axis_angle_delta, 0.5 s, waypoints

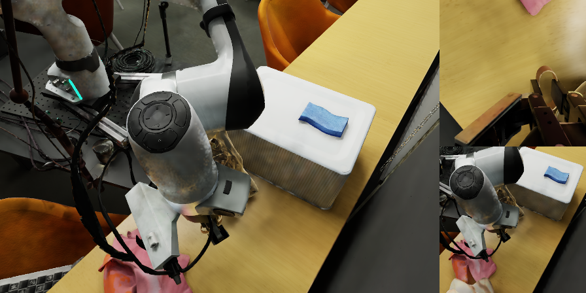R 573 -347 137, 10 11 -99, -76 65 0, 20. Camera 665 -552 683, -21 58 -79, 94 33 0

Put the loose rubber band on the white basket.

position: 6.8 11.3 7.9; rotation: 0.01 0.08 -1.00 7.1; gripper: 0.0
